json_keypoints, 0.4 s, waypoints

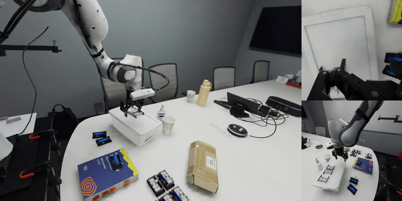R 601 72 192, 1 -2 -100, -99 -15 -1, 88. Camera 293 -611 664, 47 76 -45, 87 -49 8
{"arm": {"points": [599.2, 74.0, 311.6, 654.4, 80.1, 192.3, 547.5, 63.7, 191.0]}}

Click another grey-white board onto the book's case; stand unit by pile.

{"arm": {"points": [670.9, 145.4, 318.7, 722.4, 157.8, 198.2, 617.0, 133.2, 199.2]}}
